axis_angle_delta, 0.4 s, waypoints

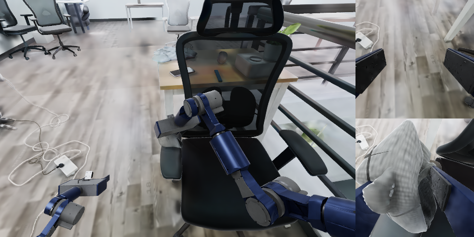R 645 29 695, 53 22 -82, 38 -93 0, 45. L 570 386 463, 73 1 -68, 2 -100 1, 86. Base. Camera 112 -2 1210, 78 0 -63, 0 -100 0

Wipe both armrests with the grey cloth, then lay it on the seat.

right position: -0.1 0.2 -0.6; rotation: 0.77 0.01 0.64 0.2; gripper: 0.0
left position: 0.0 0.0 0.0
base: 0.0 0.0 0.0
